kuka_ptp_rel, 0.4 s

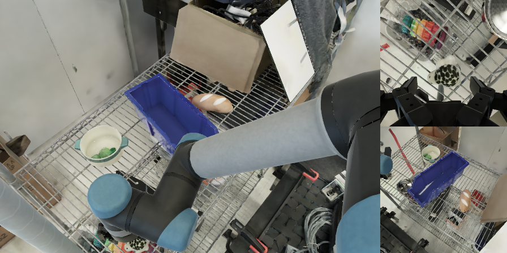R joints -158 -53 104 -140 -90 66, 510 350 46, 0 0 -100, -70 -72 0, 82. Camera 262 404 825, 40 -42 -81, -72 -69 0

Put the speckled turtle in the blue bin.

PTP_REL {A1 -0.21, A2 -0.13, A3 0.47, A4 -0.48, A5 0.13, A6 15.32}
GRIP(81.8)
